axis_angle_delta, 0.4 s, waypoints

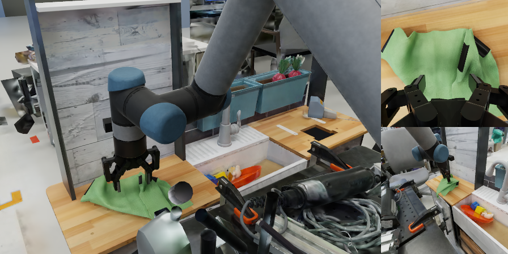R 600 237 49, 12 -1 -99, -10 -100 0, 68. Camera -47 448 544, 77 -45 -45, -51 -86 0

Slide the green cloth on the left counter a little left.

position: 0.3 0.1 -3.3; rotation: -0.04 -0.20 0.98 3.6; gripper: 6.8
